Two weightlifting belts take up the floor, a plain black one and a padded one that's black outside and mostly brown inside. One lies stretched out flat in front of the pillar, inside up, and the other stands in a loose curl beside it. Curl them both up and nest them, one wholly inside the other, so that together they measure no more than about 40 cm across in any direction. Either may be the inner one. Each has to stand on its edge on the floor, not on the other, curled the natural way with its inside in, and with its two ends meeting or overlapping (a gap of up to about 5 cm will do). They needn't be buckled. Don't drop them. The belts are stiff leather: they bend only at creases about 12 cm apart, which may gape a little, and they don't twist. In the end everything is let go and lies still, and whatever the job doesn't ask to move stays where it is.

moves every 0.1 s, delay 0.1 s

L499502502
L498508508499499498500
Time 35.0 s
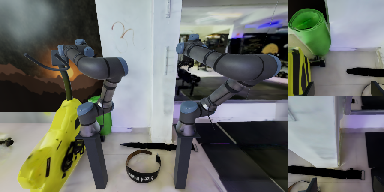C521 R594542525499587550600501500088 L372545531503588547600499497087

L496517517498497497500
L494530528496496494500
L495545540494494492500
L497561550492492491500
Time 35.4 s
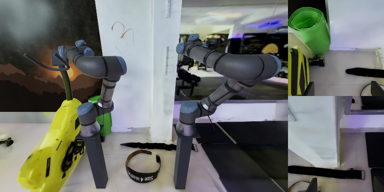C521 R594542525499587550600501500088 L371550536504589546600495500087

L503578559490490489500
L512595565488488489500
L524611568486486489500
L523590552489489492500
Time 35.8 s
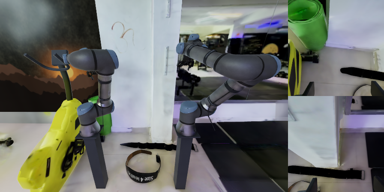C521 R594542525499587550600501500088 L371569550509592538599486509087

L534602549488488492500
L546614544487487493500
L539593533489490495500
L552610529488488495500
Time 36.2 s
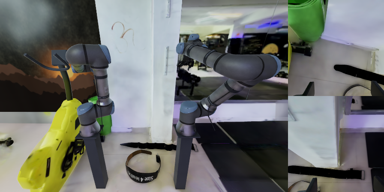C521 R594542525499587550600501500088 L380594562512595530596482521087

L564623521486487496500
L554600514489489497500
L565615505488488498500
L573624492487487499500
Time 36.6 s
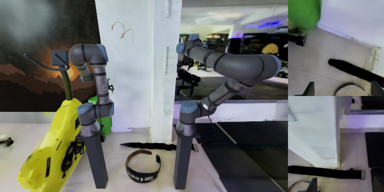C521 R594542525499587550600501500088 L393620567512597521593481532087

L560600490490489500500
L567610478489488501500
L570615466489487502500
L556592469491490502500
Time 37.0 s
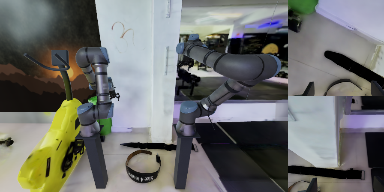C521 R594542525499587550600501500088 L409647564511599513589485543087

L559597458491489503500
L558597448492488504500
L558600438492488505500
L545578448494490504500
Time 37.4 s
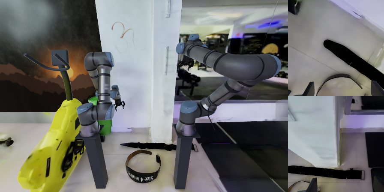C521 R594542525499587550600501500088 L425673552506600506584491553087

L540573444494491505500
L534565445495491505500
L530559445495492505500
L524551450496493504500
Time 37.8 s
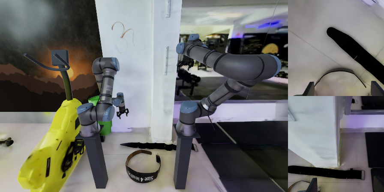C521 R594542525499587550600501500088 L433688541503600502581497559087

L517538461497495503500
L511524474498497502500
L506514485
L503507492
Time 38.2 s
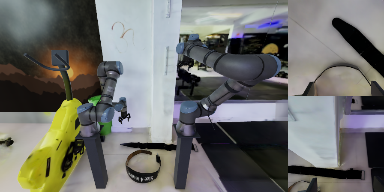C521 R594542525499587550600501500088 L437697532500600500578500562087

L502504496
L501502498
L501501499
L500501499
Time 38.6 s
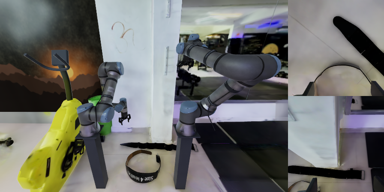C521 R594542525499587550600501500088 L437698531500600499578500563087

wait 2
R494505503499499500500
R478519510497495500500
R453542519493490500500
R422569525488484500500
R392598523483478500500
R408583517485481500500
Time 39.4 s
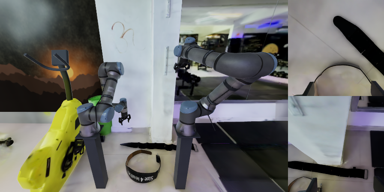C521 R581553530494590543600502510088 L437698531500600499578500562087

R390602504483477498500
R418577498487483498500
R400599482484479496500
R424577482487484497500
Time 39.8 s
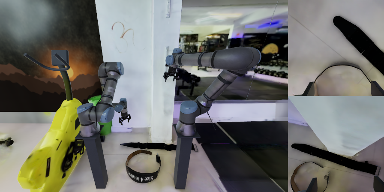C521 R554578532489595528596503528088 L437698531500600499578500562087

R407601463484479495500
R430578467487483496500
R419600445484478493500
R440577454488483494500
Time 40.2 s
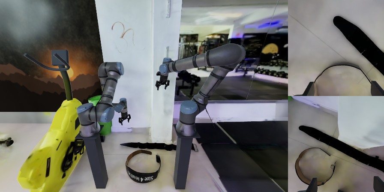C521 R535599523489598514590503543088 L437698531500600499578500563087

R435596432485479491500
R454573445489484493500
R454588425487480490500
R462596411486478488500
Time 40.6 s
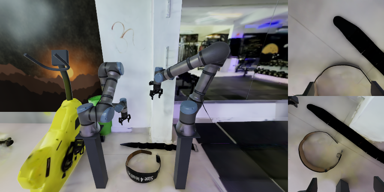C521 R521620508495600502583503556088 L437698531500600499578500563087

R472578426489482489500
R482579419489481488500
R493572422490482488500
R500564427491483488500
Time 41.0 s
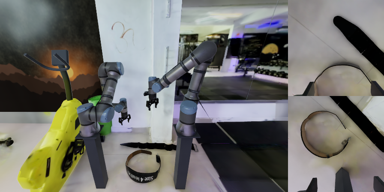C521 R516637492504600494574501567088 L437698531500600499578500563087

R504550441493487490500
R505533460495491493500
R504520476497495496500
R503510488499497498500
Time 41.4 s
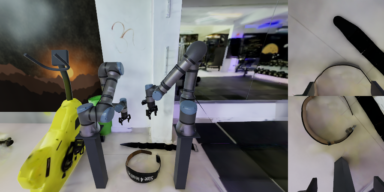C521 R516649478512599489567500575088 L437698531500600499578500563087

R502505494
R501502497
R500501499
R500501499
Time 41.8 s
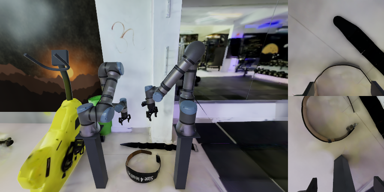C521 R517650477513599489566500575088 L437698531500600499578500563087

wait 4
R498501501
R491503501
R480508502501500501500
R466514502502499502500
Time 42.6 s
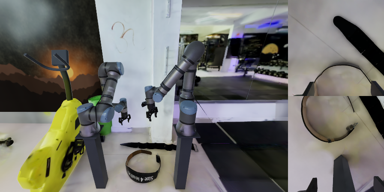C521 R516651477513598489566500575088 L437698531500600499578500563087

R452522501504499503500
R440531499505498504500
R428541496506498505500
R419552492506498505500
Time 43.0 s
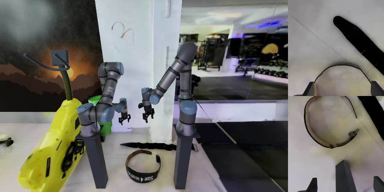C521 R504656477511599492565499576088 L437698531500600499578500563087

R413563487506498506500
R410575480507498507500
R410586473507497508500
R413597467507497509500
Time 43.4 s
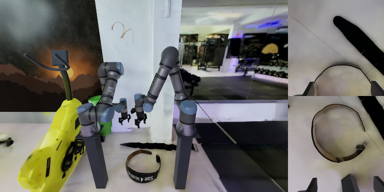C521 R483672474506600498564498577088 L437698531500600499578500563087

R436577472505498507500
R442584467505498508500
R449592463505498508500
R453606457505498509500
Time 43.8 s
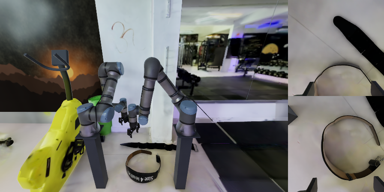C521 R467692466500600503562498578088 L437698531500600499578500563087

R460617452505498510500
R473593462503498508500
R483595461503498509500
R494596462502498509500
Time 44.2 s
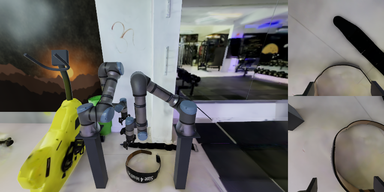C521 R457718456492599507561500579088 L437698531500600499578500563087

R503602461502498510500
R512605462502499510500
R521602465501499510500
R529595470501499510500
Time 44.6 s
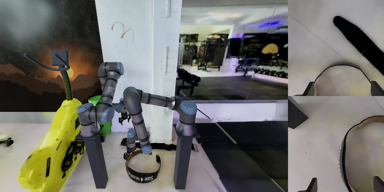C521 R458742447484598508560503580088 L437698531500600499578500563087

R533584476500499509500
R535572482500499508500
R533559487500499507500
R529546491500499505500
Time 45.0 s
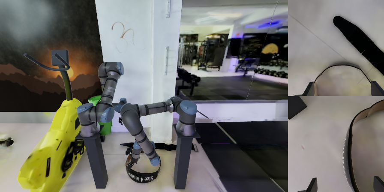C521 R466762441477597508559507581088 L437698531500600499578500563087

R522533494500499504500
R514521497
R508512498
R504506499
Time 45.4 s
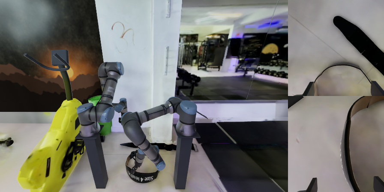C521 R471769440474596508558509581088 L437698531500600499578500563087

R501503500
hold
hold
hold
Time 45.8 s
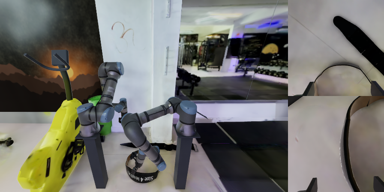C521 R471770440473596508558509581088 L437697531500600499578500563087

hold
L503503502500499499500
L511513508501496498500
L522528516501493496500
L536548525501488493500
L550568530500484490500
L563588531499480487500
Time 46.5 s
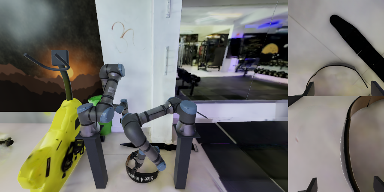C521 R471770440473596508558509581088 L443705536504600501573497568087

L573606527497477485500
L558587518498481488500
L562597510496480487500
L563606499495479486500
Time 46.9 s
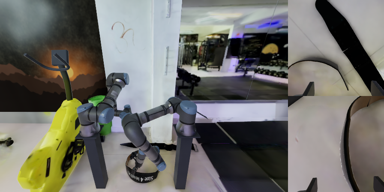C521 R471770440473596508558509581088 L459727542515599501560490580087

L568620488493477484500
L554597486494481487500
L552601475493481487500
L548600465492482487500
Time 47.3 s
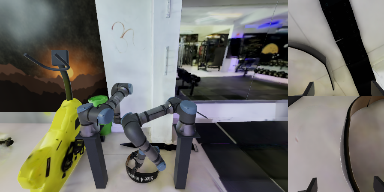C521 R471770440473596508558509581088 L473752541527596500544488589087

L545601457491482487500
L540596452490483488500
L532583453491485490500
L523562461492489492500
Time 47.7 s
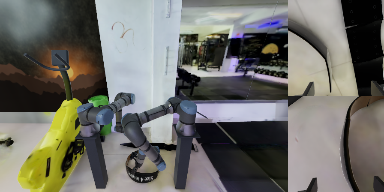C521 R471770440473596508558509581088 L484775531537593498529491595087

L514541472495493495500
L508524482497496497500
L504513490498498498500
L502507494
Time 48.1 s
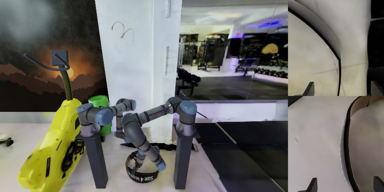C521 R471770440473596508558509581088 L487785525541591496523494597087

L501504496
L500503497
L500502498
hold
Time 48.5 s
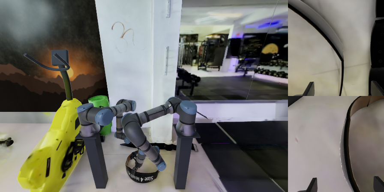C521 R471770440473596508558509581088 L488786524541591496522494597087

hold
hold
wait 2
R501503501500497500473 L502505502501500500460
R502506503500495500473 L504510502502501500460
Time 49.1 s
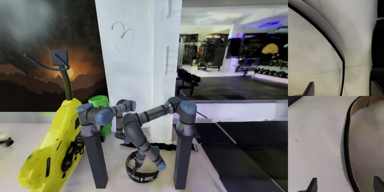C521 R471770440473596508558509581088 L488786524541591496522494597087

R502509504500492501473 L506516503503501500460
R503512506499490501490 L508519504503501500490
R503512506499490501487 L508519504503501500464
R502513506499491501484 L508519503502500500477
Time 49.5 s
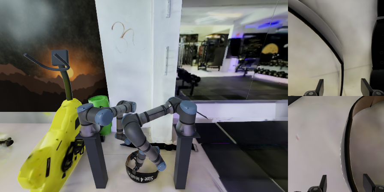C521 R471772440472596506552510585061 L489790525541591498523492597048

R501513505500493501484 L508518502502500500491
R501513505500494501484 L507518500501500500491
R501513504500495500490 L507517500
R501513504500495500500 L506516500
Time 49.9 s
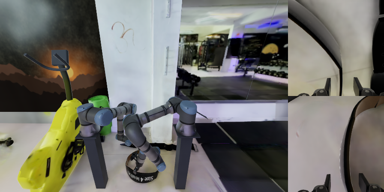C521 R471775441471596504547511588044 L491794525542591499523491597039

R500512503500495500500 L506515500
R500511503500496500500 L505513500
R501509503 L504510499
R501509502 L502506499500500500492
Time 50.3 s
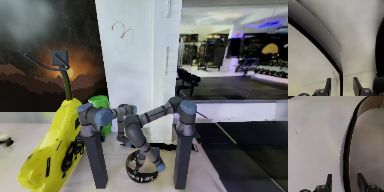C521 R471777442471596503543511590044 L492797525542591499523491597039

R500509502 L501504499500500500492
R500509502 L501502500500500500492
R499509502
R499509501
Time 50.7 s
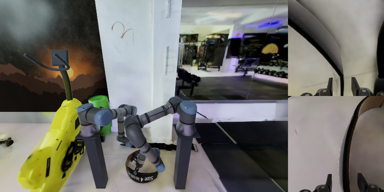C521 R471779442471596502543511590044 L493798525542591499523490597031

R500508501
R500508501 L500500500
R500507501
R500507501
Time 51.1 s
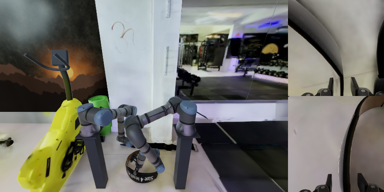C521 R470780442471596502543511590044 L493798525542591499523491597031

R500506501
R500506501
R501506501
R501506501
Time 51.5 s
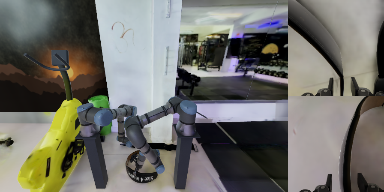C521 R470782442471596502543511590044 L493798525542591499523491597031

R501506501
R500505501
R500505502
R500505502
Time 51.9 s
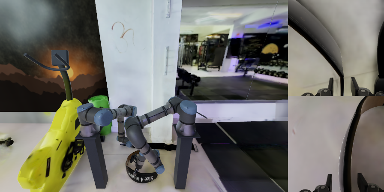C521 R470783442471596502543511590044 L493798525542591499523491597031

R501505502
R501504501500500500492 L500499500
R501502501500500500492
R502501501500500500492
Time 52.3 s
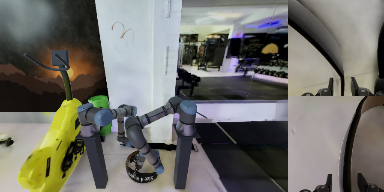C521 R469783442470596502543511590044 L493798525541591499523491597031

hold
R501500501500500500463 L500499501500500500470
R502501501500500500464 L500499502500500500470
R502501501500500499464 L500499501500500500470
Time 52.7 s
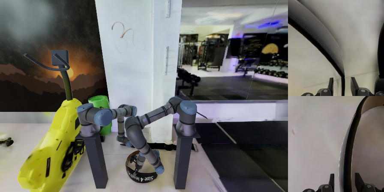C521 R469783442470595502542511590037 L493798525541591499523491597031

R502501501500500499464
R501501501500500500478 L500500500500500500481
R501500500500500500488 L500500500500500500493
R501500500500500500488 L500500500500500500493
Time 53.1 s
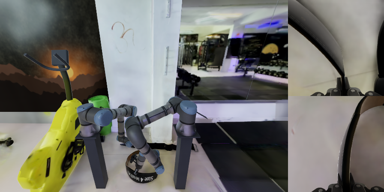C521 R470783443470596502542511590013 L493798525542591499523491597007

R501500500500500500488 L500500500500500500493
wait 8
R506490496500492500490 L489490491500503500493
R512480491500485500490 L478480483500505500493
R514480491500482500490 L474480480500508500493
R512483491500482500490 L474483480500509500493
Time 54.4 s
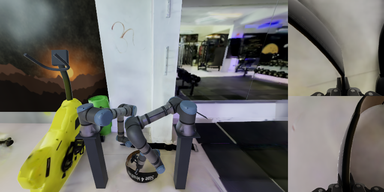C521 R472781442471596500536511593013 L490795523541591498526491596007

R511488493500483500490 L476489481500510500493
R510493495500485501490 L479494483500510500493
R508496497500486501490 L481497484500510500493
R508497499500487501490 L482498485500510500493
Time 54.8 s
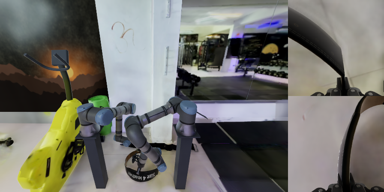C521 R475779440471596496523511597013 L484793518541591494534491594007

R509499501500487501490 L482499484500510500493
R509499501500487500490 L482499484500511500493
R509499502500486500490 L482500484500511500493
R509499502500487500490 L484500485500510499493
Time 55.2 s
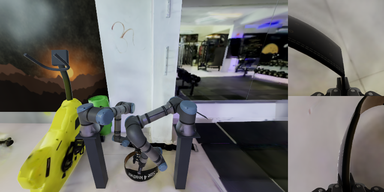C521 R478778440472596493512511599013 L479793514540591491542491590007

R509499502500487500490 L484500485500510499493
R509499503500487500490 L484500484500511500493
R509499503500487501490 L484500483500511500493
R509499503500486501490 L484500482500512500493
